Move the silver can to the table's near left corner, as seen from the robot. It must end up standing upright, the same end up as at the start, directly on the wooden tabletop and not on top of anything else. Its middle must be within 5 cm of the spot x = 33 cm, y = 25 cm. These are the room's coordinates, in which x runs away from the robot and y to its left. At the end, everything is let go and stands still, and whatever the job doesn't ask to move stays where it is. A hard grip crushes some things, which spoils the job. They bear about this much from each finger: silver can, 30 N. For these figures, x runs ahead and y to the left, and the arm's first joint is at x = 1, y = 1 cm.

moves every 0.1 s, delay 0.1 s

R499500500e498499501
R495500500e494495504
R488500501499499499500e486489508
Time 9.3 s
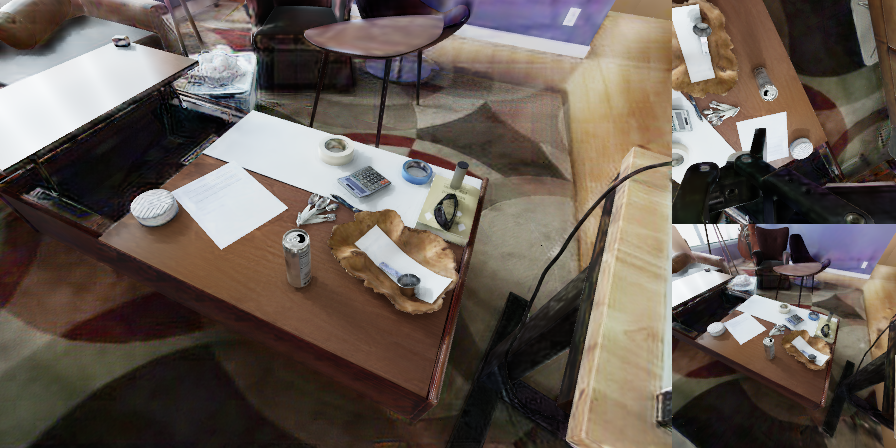C549 R542504315464593505426475437088e679432279

R479500502498499498500e476482514
R470501504497499498500e464476521
R460504507496499497500e452471528
R452509511495499496500e440468535
R445515514494499495500e429468541
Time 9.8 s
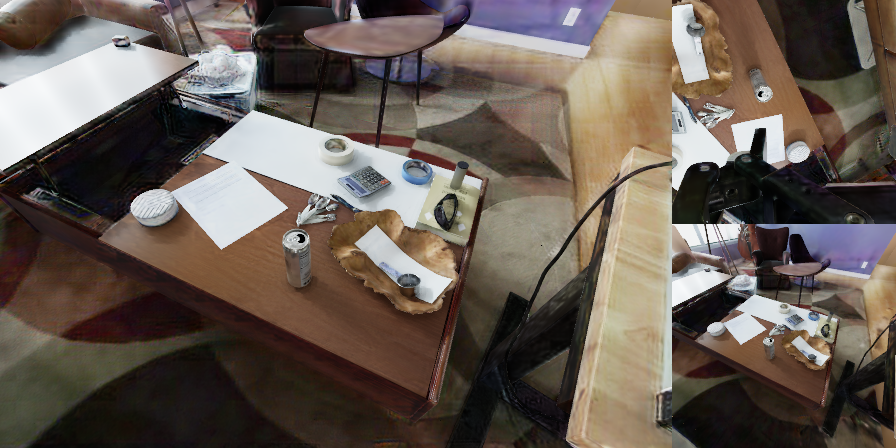C549 R534505316466594502427475437088e669427285

R438522517494499495500e419471545
R433530521494500494500e411477549
R429540524494501494500e403485551
R427551528494501493500e397494552
R426562531495502493500e393505551
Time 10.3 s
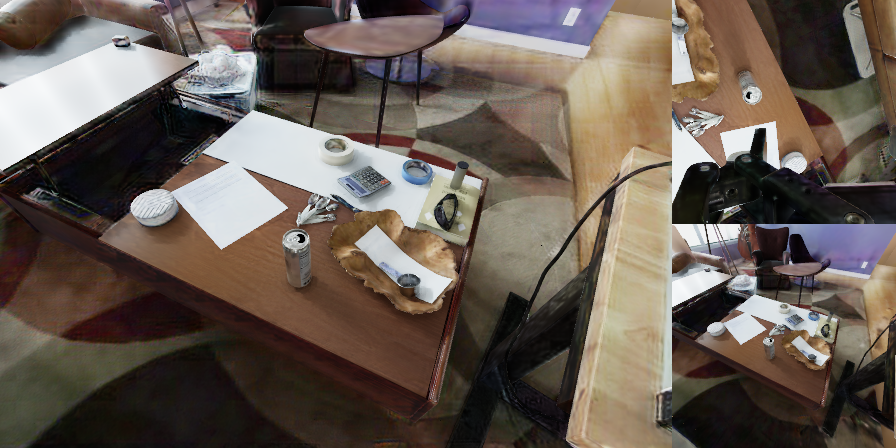C549 R514515323472596495425475438088e642420299

R428574535496503492500e391517550
R431584537498503492500e392529547
R436594538499503492500e394540543
R443602538500503492500e400551540
R452607539501503492500e407560536
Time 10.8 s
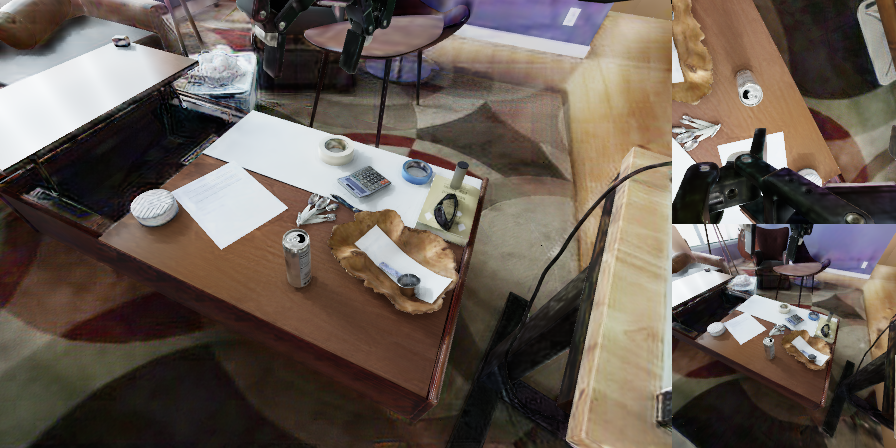C549 R493546336482598492422481441088e608428315

R460611538502503492500e415567532
R468611535503502492500e424571526
R476609532504502493500e434574521
R483605529505501493500e443574516
R490598525505501494500e453571512
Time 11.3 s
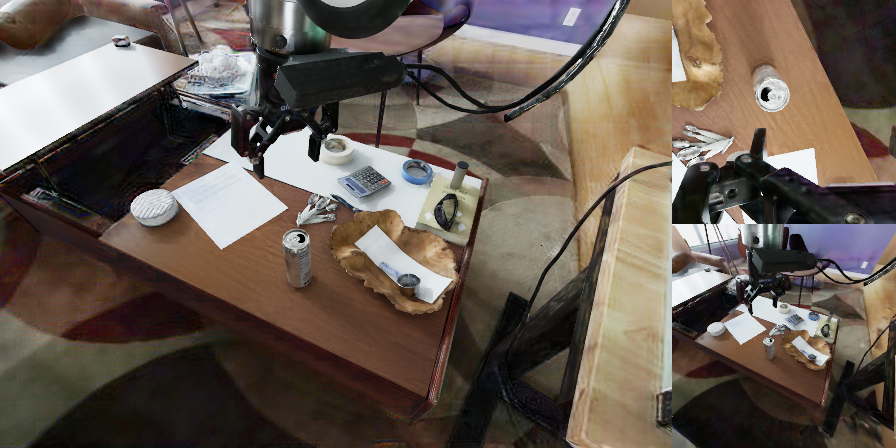C549 R486587348493600494419491442088e581450325

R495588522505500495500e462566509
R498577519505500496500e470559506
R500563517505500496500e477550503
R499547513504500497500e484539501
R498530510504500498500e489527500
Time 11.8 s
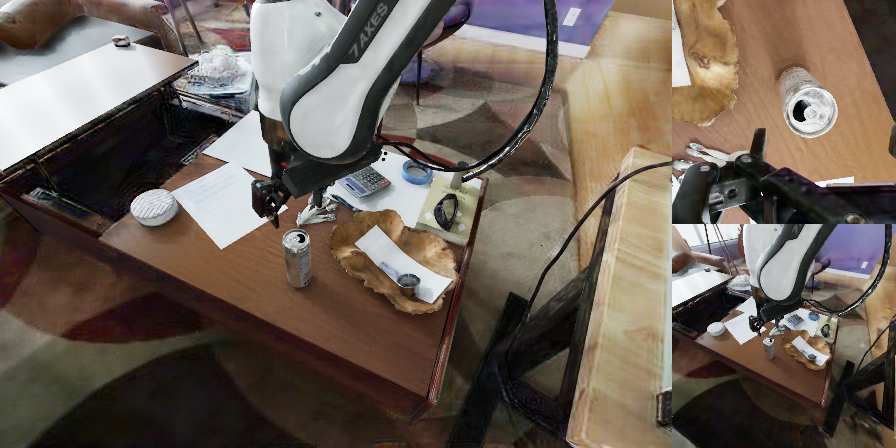C549 R488617353500600497420498441088e570470329

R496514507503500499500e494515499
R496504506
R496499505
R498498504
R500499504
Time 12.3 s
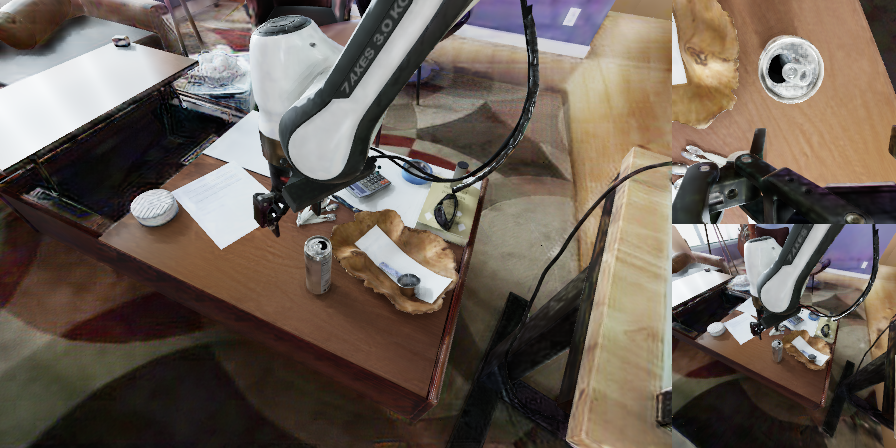C549 R486620354500600498420499440088e568475329

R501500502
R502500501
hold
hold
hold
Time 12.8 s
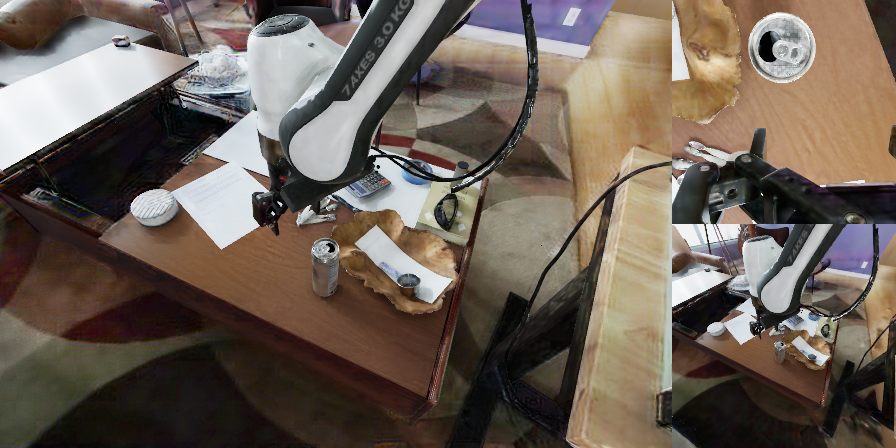C549 R486620355500600500420500440088e568475329

hold
R508501497
R514502493
R526504487
R534504483
R538505481
R540505480
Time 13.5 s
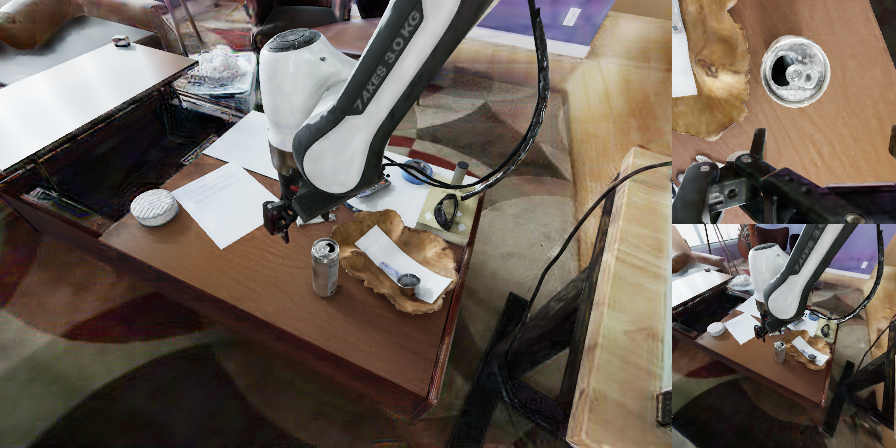C549 R493625352502600500420501440088e568475328

R530510486
R520514491
R510515496
R504511498
R501512499
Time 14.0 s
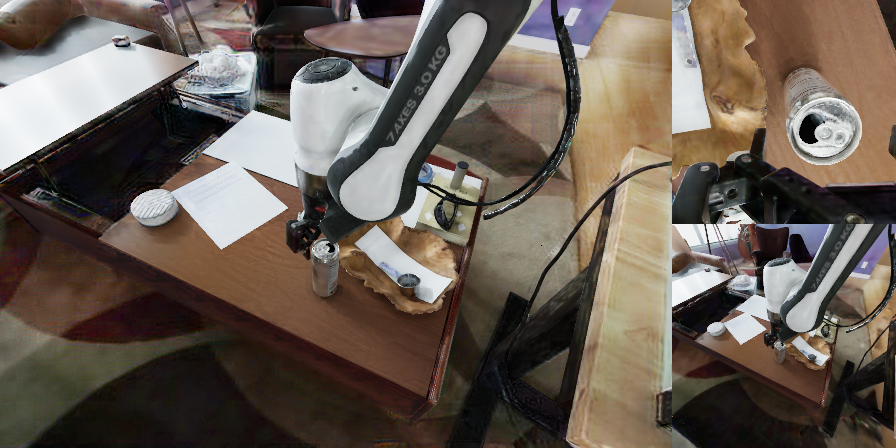C549 R501630348503600499420502440088e567475328

R499512500
R497512500
R496512501501500503500
R495512501501500503500
R495510501
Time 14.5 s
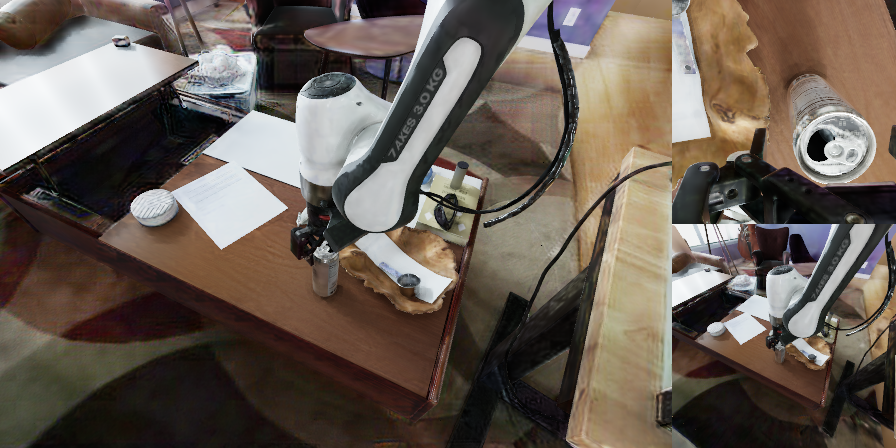C549 R502635348502600499420502440088e567478328

R494509501
R494509501
R494507501
R495505501
R495503501
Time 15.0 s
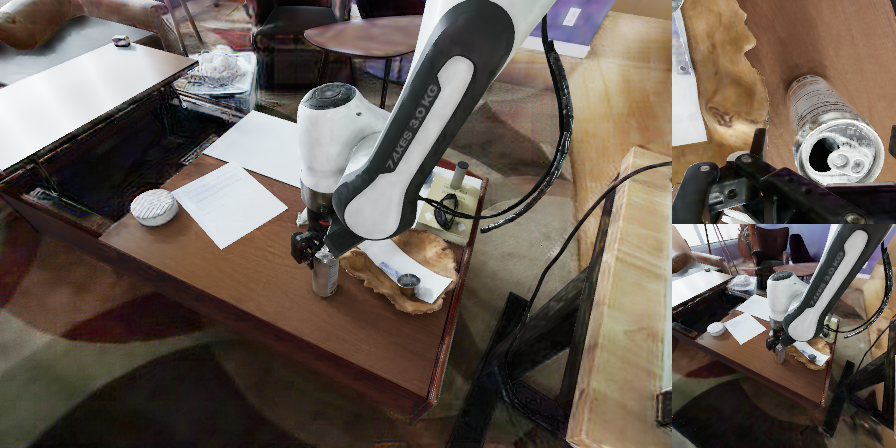C549 R502637348502600499420501440088e566480328

R495502501
R495501501
R496501501
R497501501
hold
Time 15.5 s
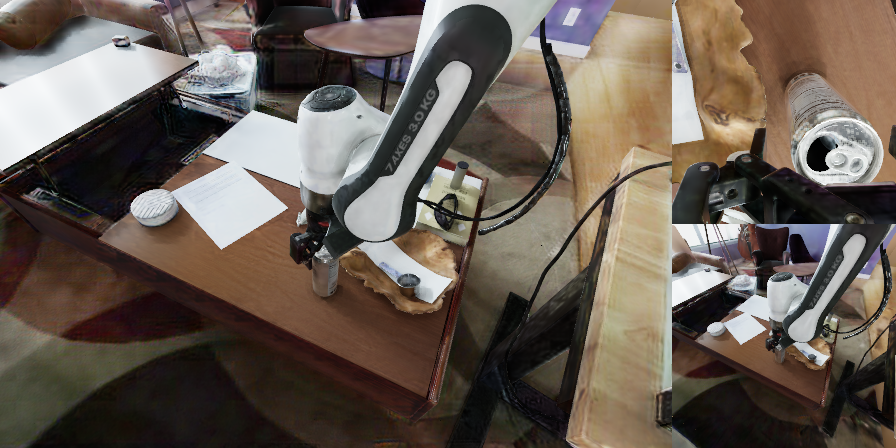C549 R501638348501600500420500440088e566481328

hold
hold
hold
hold
R500499500500500500467
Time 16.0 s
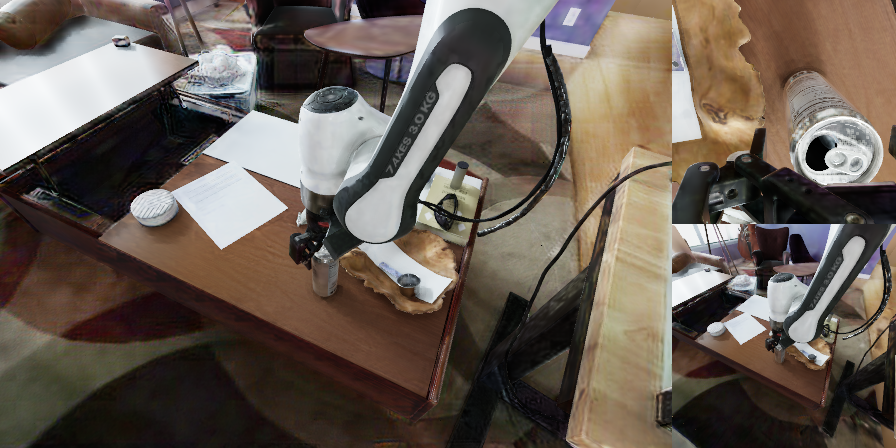C549 R501638348500600500420500440088e566481328

R500499500500500500467
R500499500500500500470
R500499500500500500480
R500499500500500500489
hold
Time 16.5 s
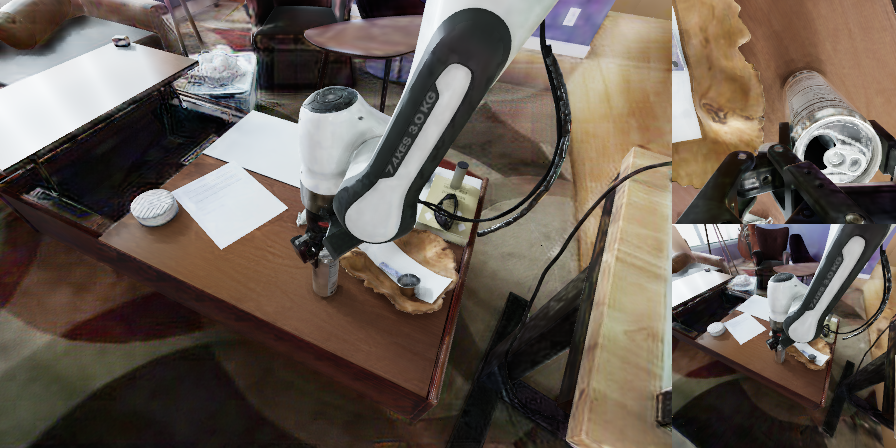C549 R501638348500600500420500440055e566481328

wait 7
R501493500
R501486500
R501475499
R502466499
R505470498
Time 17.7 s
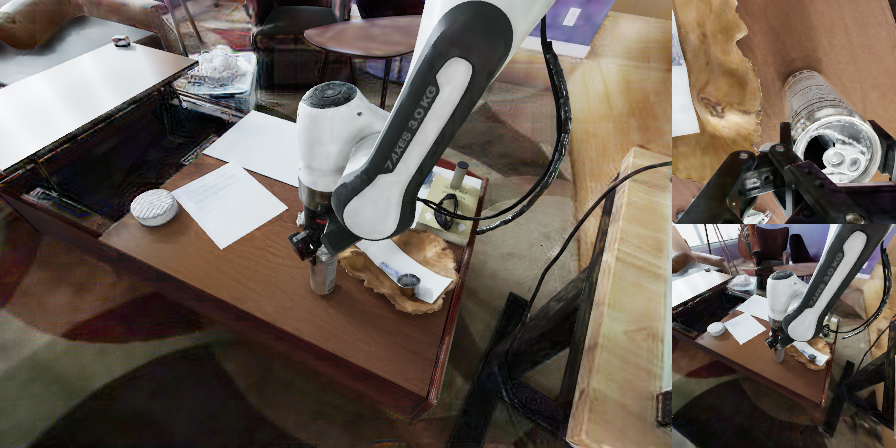C549 R499635349498600501420499440055e566479328

R508478497
R511487496499500497500
R512493496499500497500
R511496497499500497500
R509496497499500497500
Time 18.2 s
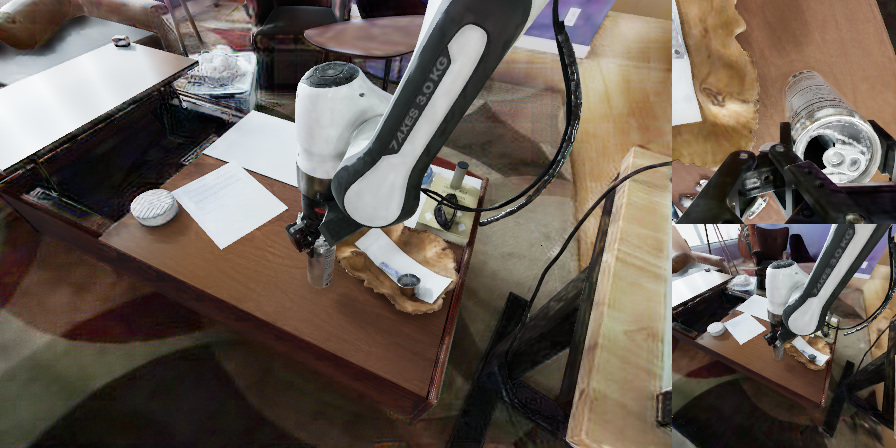C549 R499630348498600501420499440055e567475327

R507495498
R504495499
R502496499
hold
hold
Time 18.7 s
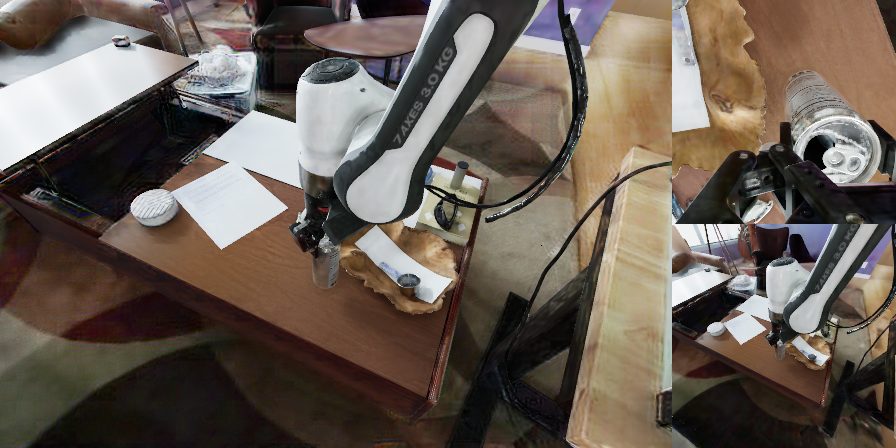C549 R501629348500600500420500440055e568473327

hold
R499502500
R499502500
R498502500
R498502500
R498502500
R498502500
R498502500
R498502500
R498502500
R498502501
R499502501
R499502501
R498502501
R498501501
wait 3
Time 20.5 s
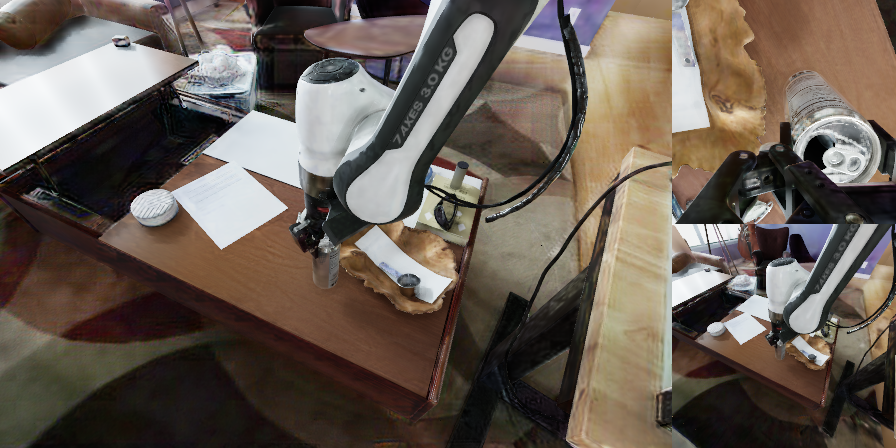C549 R501629348500600500420500440055e568473327

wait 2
R505500494
R510500488
R519500477
R527499467
R525496470
R529492469
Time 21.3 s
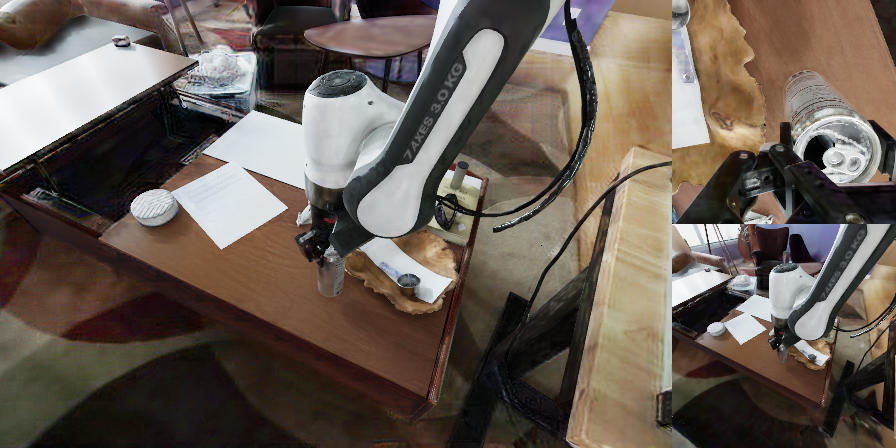C549 R505632341501600500420501440055e567473325

R532488469
R533487470
R538486468
R540486467
R539486470
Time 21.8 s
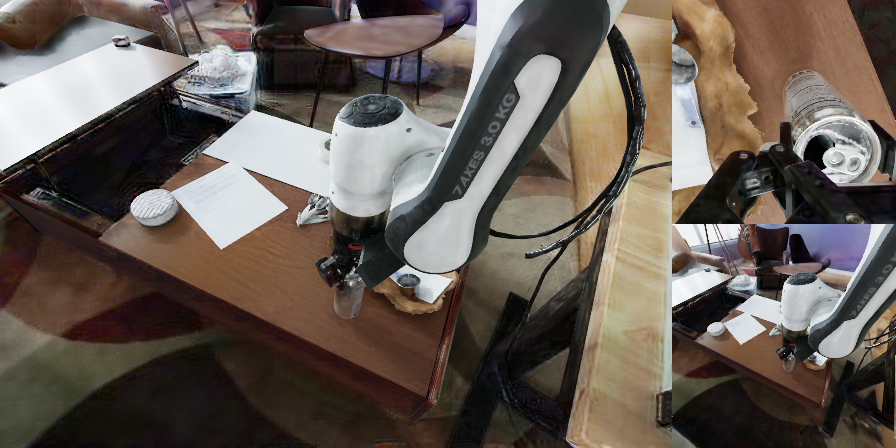C549 R515632330501600500420501440055e567469320

R540486470
R541486470
R538486472
R539488471
R538489472
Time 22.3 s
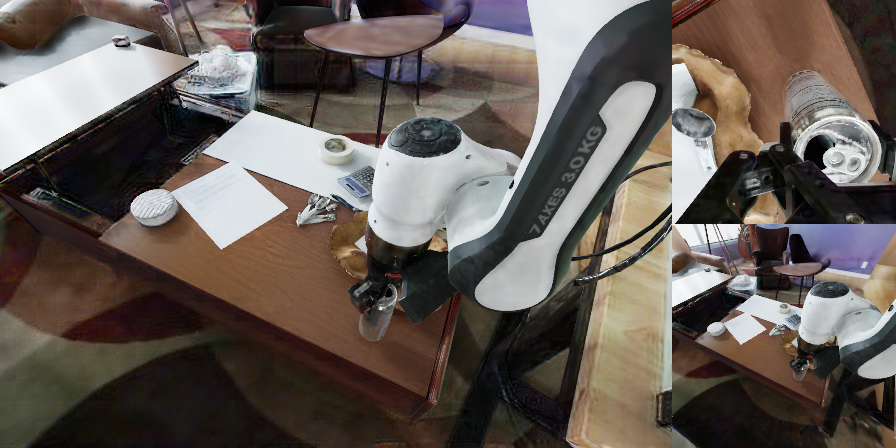C549 R528632318501600499420501440055e568466314

R536490474
R526490482
R521493486
R516496489
R515499490
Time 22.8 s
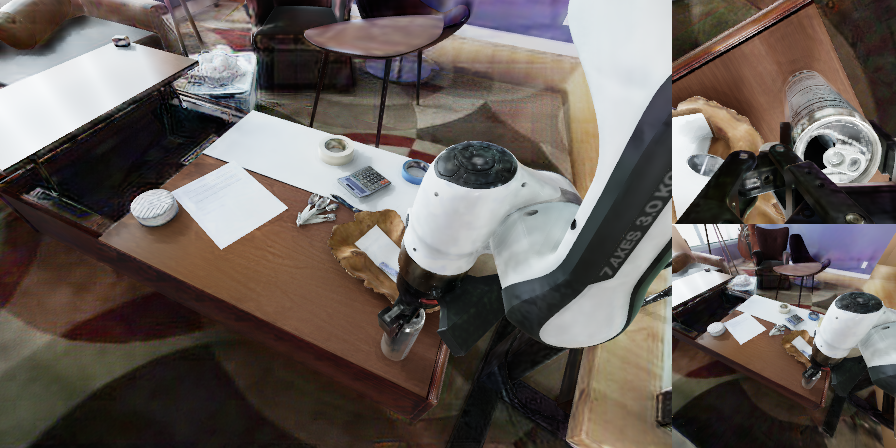C549 R537633311501600500420501439055e568465309

R514501490
R511501492
R508503494
R505505497
R504506498
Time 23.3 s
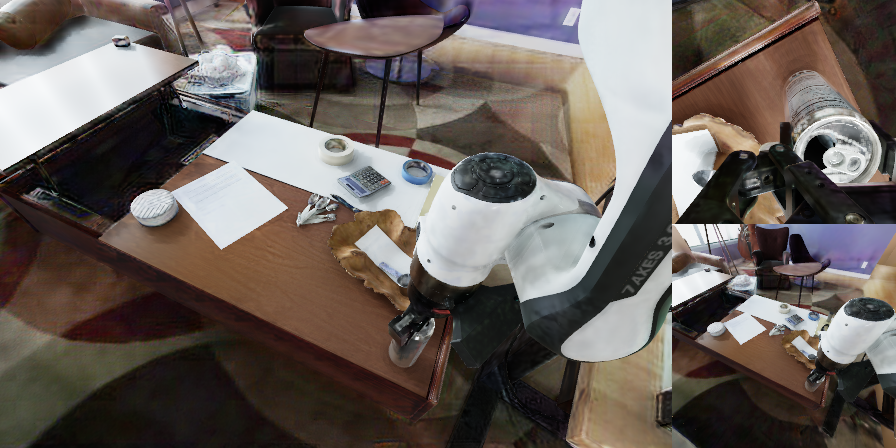C549 R540635308502600500420501440055e567467307

R502506498
R500507498
R499507498
R498505498
R498503498
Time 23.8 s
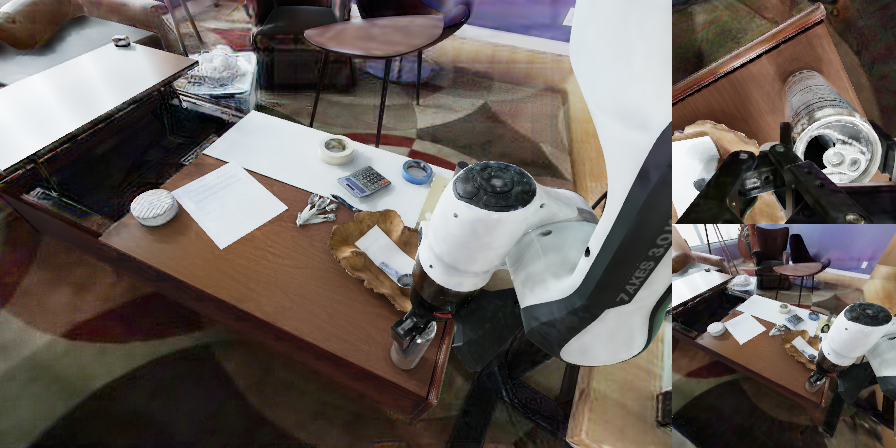C549 R541637308502600500420501440055e566469307

R498500498
R498499498
R499499498
hold
hold
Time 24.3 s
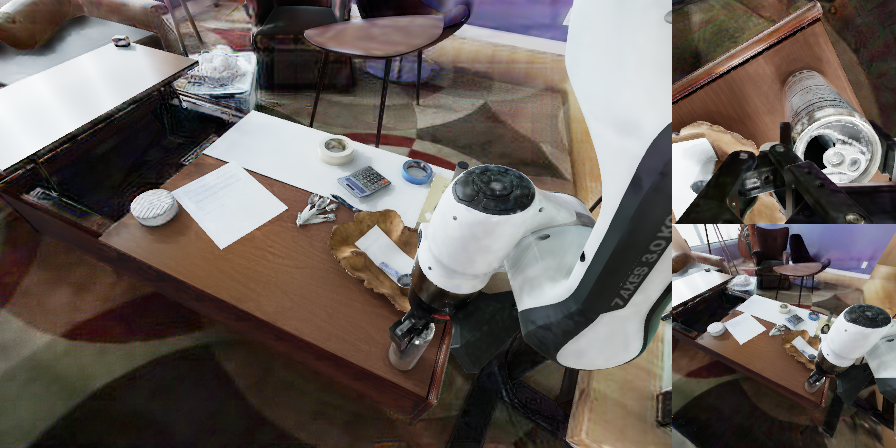C549 R540638308501600500419500441055e566470307

hold
R502499501
R502498501
R502498501
R501498501
R501498501
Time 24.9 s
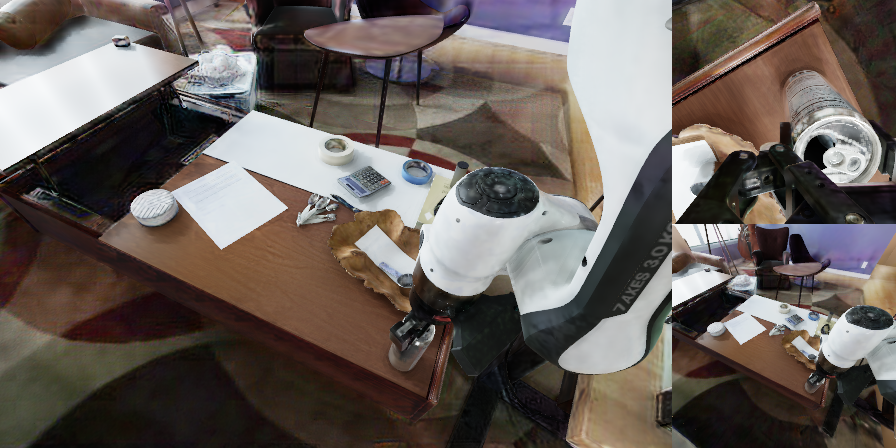C549 R541638308500600500419500441055e566470306

R500498501
R500498501
R500498501
R500498501
hold
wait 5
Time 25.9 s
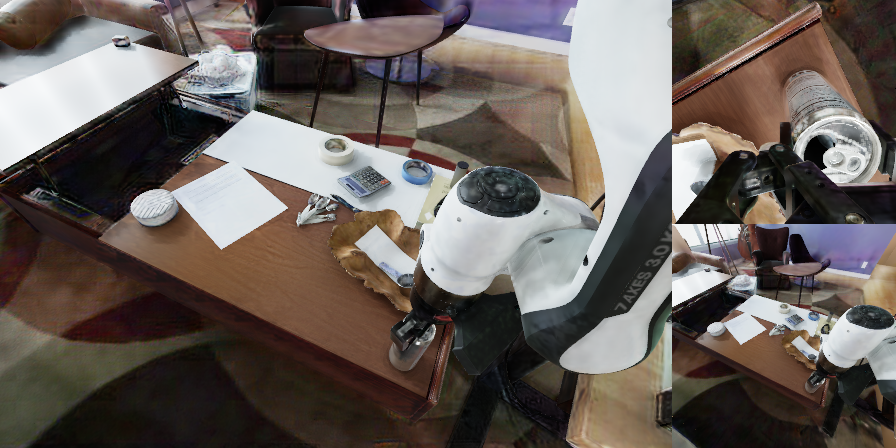C549 R541638308500600500420500440055e566470306

hold
hold
hold
R500501500500500500533
R500501500500500500533
R500501500500500500530
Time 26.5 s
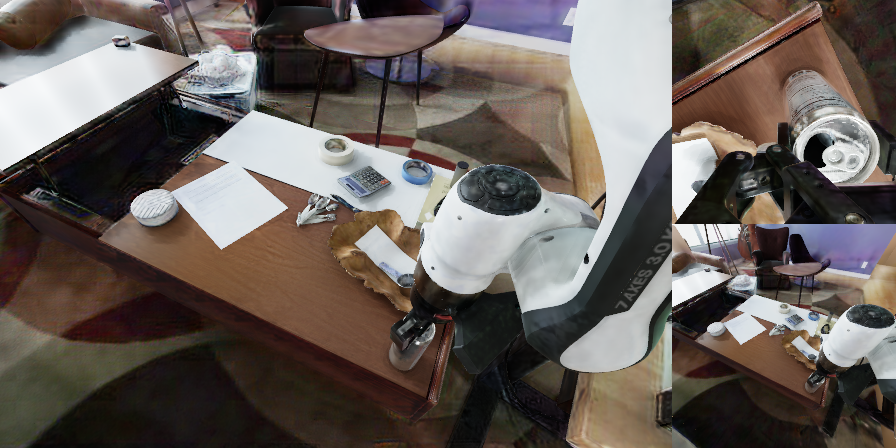C549 R541637308500600500420500441067e566469307

R500501500500500500521
R500501500500500500512
hold
hold
hold
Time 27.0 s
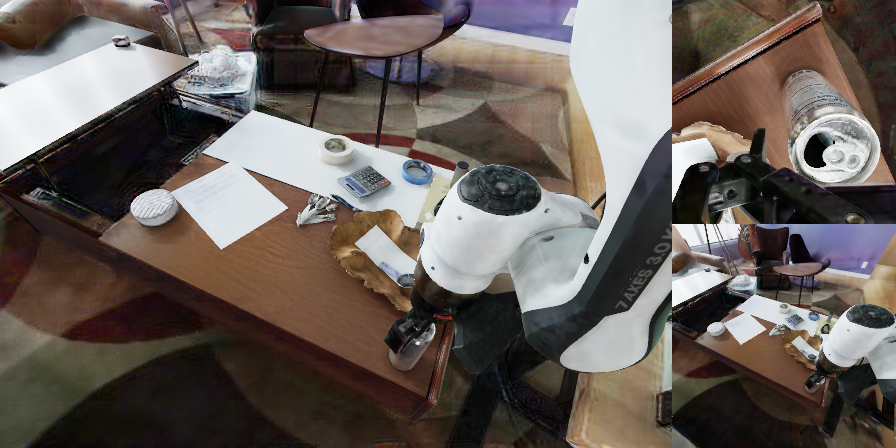C549 R541637308500600500420500441088e567467307

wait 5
R500491500
R500481500
R500460500
R500442500
R502434500
R505433499
R507450499
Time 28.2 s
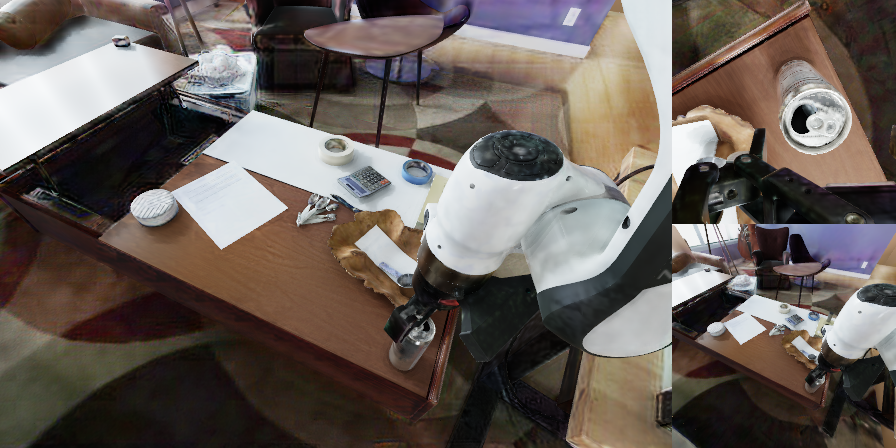C549 R539623308498600500420499441088e572458307

R508468498
R508484498
R506494498
R504497499
R502498499
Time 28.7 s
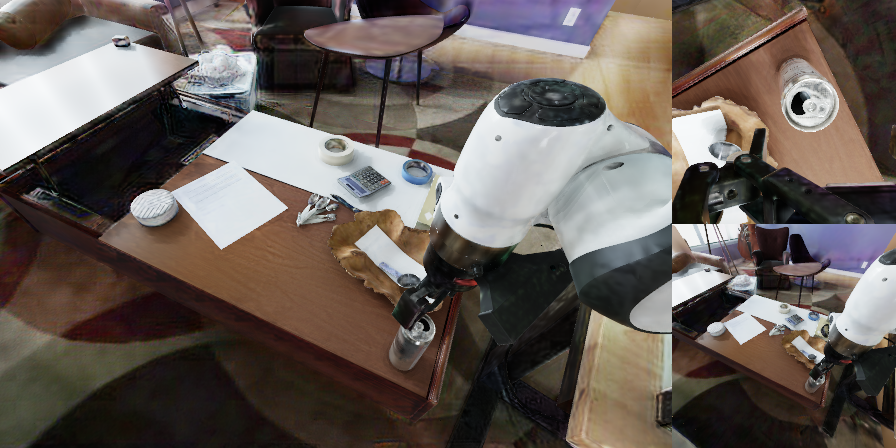C549 R541616308499600500420499441088e578449306

R501497499
R499497499
R499497499
R499498499
hold
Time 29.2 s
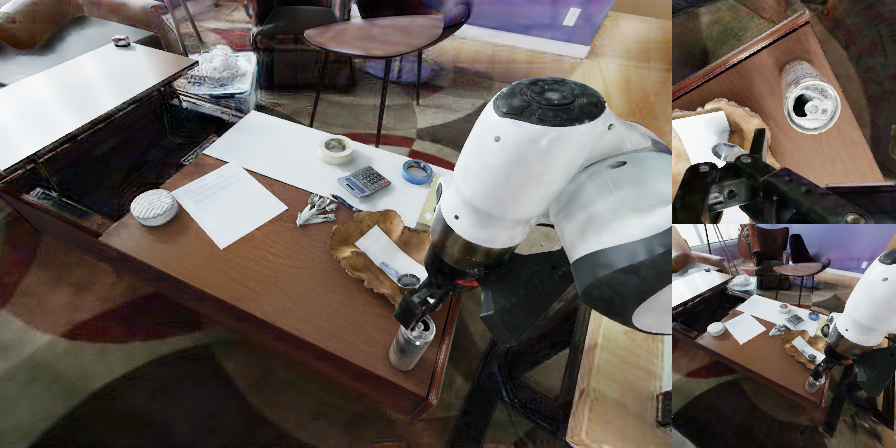C549 R541615308500600500420500440088e578448306

hold
hold
hold
hold
hold
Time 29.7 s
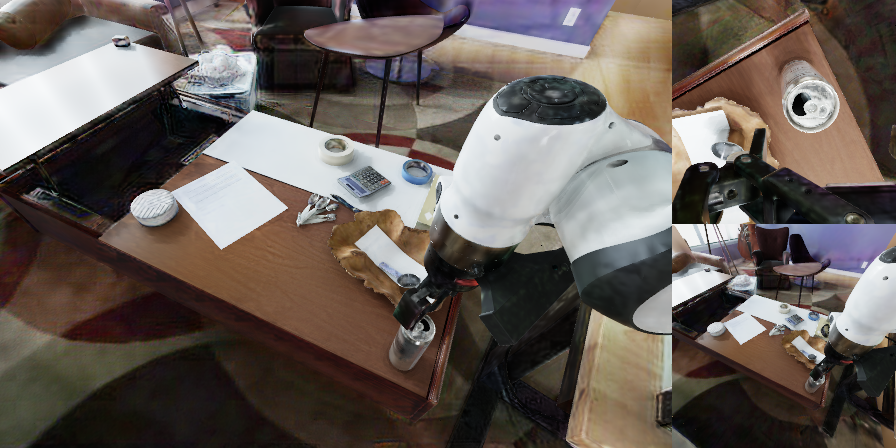C549 R541615308500600500420500440088e579448305

hold
hold
hold
hold
hold
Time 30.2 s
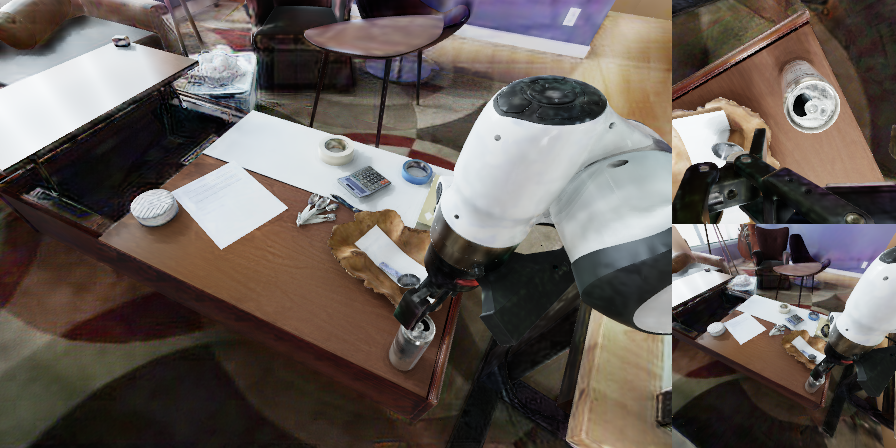C549 R541615308500600500420500440088e579448305

hold
hold
hold
hold
hold
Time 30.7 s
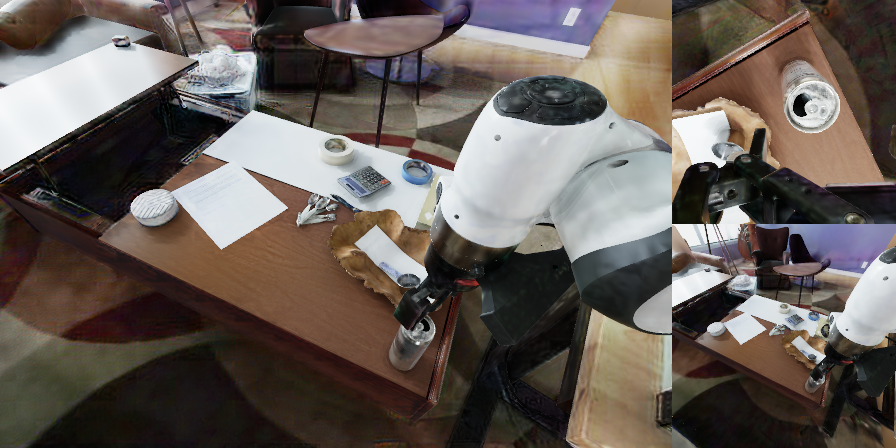C549 R541615308500600500420500440088e579448305

done
